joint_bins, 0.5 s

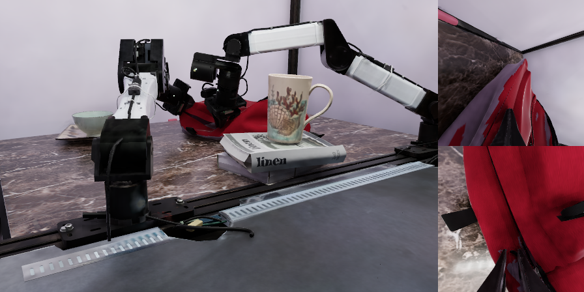R joints 56 153 146 -72 27 48, 387 -5 43, 45 -13 -89, 2 -99 15, 18. L joints -27 161 142 -8 40 -51, 578 -13 85, 32 -88 -35, -22 -43 88, 0. Camera -552 563 269, 83 -49 -25, -51 -86 -1

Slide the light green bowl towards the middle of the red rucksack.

127 136 143 118 128 129 0 128 128 128 128 128 128 0
